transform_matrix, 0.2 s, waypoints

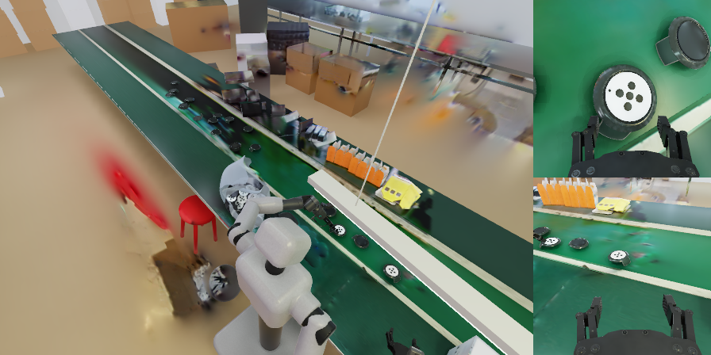R 267 -440 238, 90 35 -24, 37 -93 3, 72. L 580 106 38, 42 -45 -78, -39 -87 30, 68. Camera -299 -321 1348, 45 55 -70, 77 -64 0
right matrix: 0.215 0.371 0.903 0.267 0.119 -0.928 0.353 -0.440 0.969 0.031 -0.244 0.238; gripper: 0.072
left matrix: 0.818 -0.390 0.423 0.580 -0.181 -0.872 -0.455 0.106 0.546 0.295 -0.784 0.038; gripper: 0.068

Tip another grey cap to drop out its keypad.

left matrix: 0.725 -0.497 0.476 0.576 -0.254 -0.836 -0.487 0.113 0.640 0.232 -0.732 0.042; gripper: 0.067
